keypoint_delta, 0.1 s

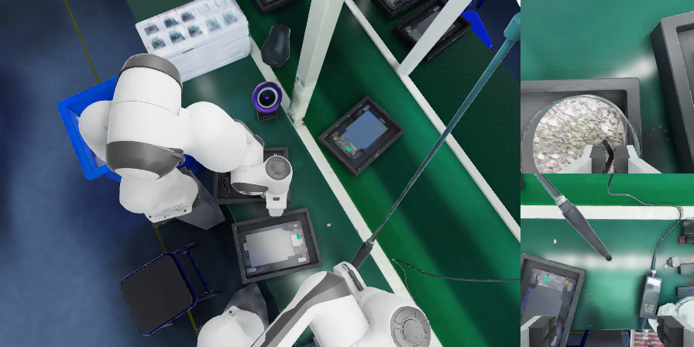R 243 764 -119, 2 100 0, 47 -1 -88, 78. L 56 999 216, 2 100 0, 0 0 -100, 6. Camera 1072, 0 96 27, 100 0 0

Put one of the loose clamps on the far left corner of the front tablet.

L524500465496500506493499497
